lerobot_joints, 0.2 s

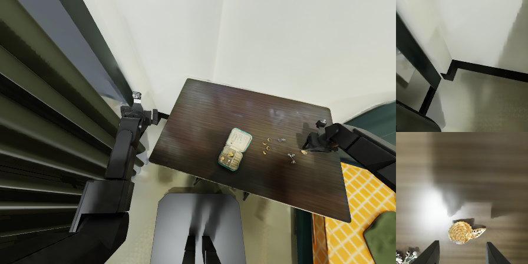R joints -20 52 39 -58 -69 -8 61, 468 -517 40, 1 1 -100, -26 -97 -1, 34. L joints 6 -9 0 86 -1 0 -36, 605 280 132, 83 11 -55, 2 -99 -17, 99. Torso joints 13. Base. Camera 215 27 643, 48 -1 -88, 1 -100 2
{"right_j1.pos": -20.2, "right_j2.pos": 52.0, "right_j3.pos": 39.4, "right_j4.pos": -58.5, "right_j5.pos": -69.2, "right_j6.pos": -8.5, "right_j7.pos": 60.9, "right_grip.pos": 34, "left_j1.pos": 5.6, "left_j2.pos": -9.0, "left_j3.pos": 0.4, "left_j4.pos": 86.3, "left_j5.pos": -0.8, "left_j6.pos": -0.2, "left_j7.pos": -35.8, "left_grip.pos": 99, "t1.pos": 13.5, "forward.pos": 0.0, "left.pos": 0.0, "turn_left.pos": 0.0}

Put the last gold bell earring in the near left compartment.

{"right_j1.pos": -20.4, "right_j2.pos": 52.0, "right_j3.pos": 39.5, "right_j4.pos": -58.3, "right_j5.pos": -69.2, "right_j6.pos": -8.5, "right_j7.pos": 60.9, "right_grip.pos": 35, "left_j1.pos": 5.6, "left_j2.pos": -9.0, "left_j3.pos": 0.4, "left_j4.pos": 86.3, "left_j5.pos": -0.8, "left_j6.pos": -0.2, "left_j7.pos": -35.8, "left_grip.pos": 99, "t1.pos": 13.5, "forward.pos": 0.0, "left.pos": 0.0, "turn_left.pos": 0.0}
